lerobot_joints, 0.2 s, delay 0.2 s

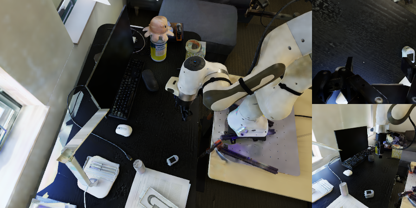R joints 16 -27 -1 -162 5 136 -18, 342 104 227, 0 7 -100, -51 86 6, 77. Camera 377 529 1102, 9 -45 -89, -98 -21 1
{"j1.pos": 15.8, "j2.pos": -27.3, "j3.pos": -1.0, "j4.pos": -161.6, "j5.pos": 5.5, "j6.pos": 136.1, "j7.pos": -18.5, "grip.pos": 87}

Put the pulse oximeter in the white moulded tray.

{"j1.pos": 20.6, "j2.pos": -18.0, "j3.pos": 4.0, "j4.pos": -160.5, "j5.pos": 7.2, "j6.pos": 144.3, "j7.pos": -15.2, "grip.pos": 68}
